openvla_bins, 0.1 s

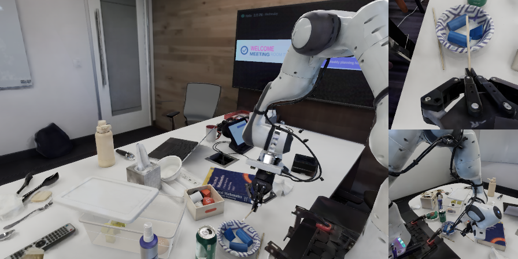R 236 310 864, -36 91 -20, -79 -19 58, 4. Camera 646, 3 -94 -34

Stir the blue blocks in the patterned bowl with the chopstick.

128 131 129 127 128 128 0
